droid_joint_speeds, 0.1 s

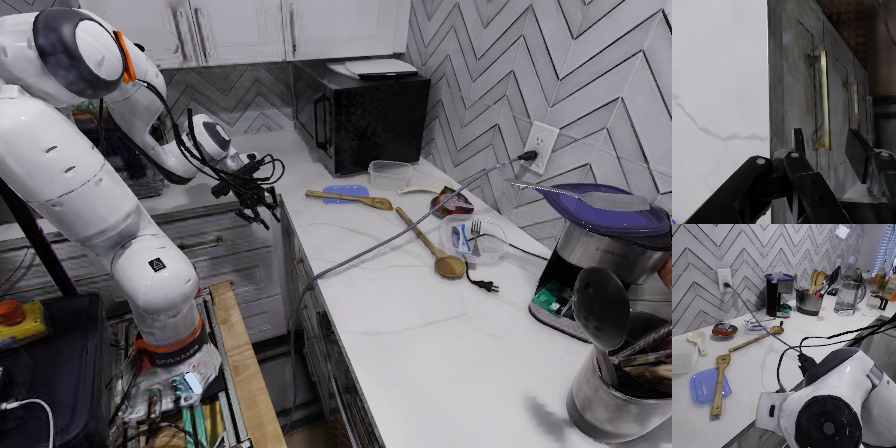R joints 19 -16 40 -150 -31 123 3, 293 243 29, 38 -48 -79, -86 13 -49, 36. Camera 112 -558 582, 36 74 -57, 90 -44 -1

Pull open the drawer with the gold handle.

[-0.13, 0.54, 0.21, 0.06, -0.73, -0.06, 0.77, 0.59]
